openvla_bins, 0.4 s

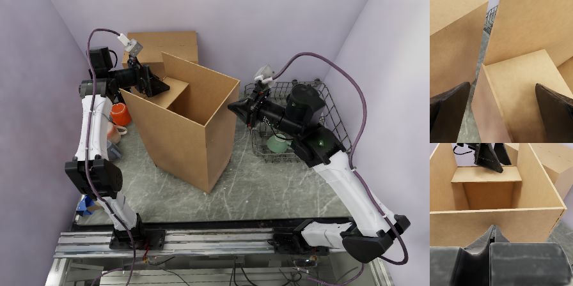R 48 -103 656, -83 -45 32, 56 -71 44, 0. L -188 -213 821, 82 -32 46, 57 50 -65, 87. Camera 956, 0 -55 -83

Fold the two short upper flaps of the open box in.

97 116 144 121 140 121 0 131 131 125 128 129 128 198
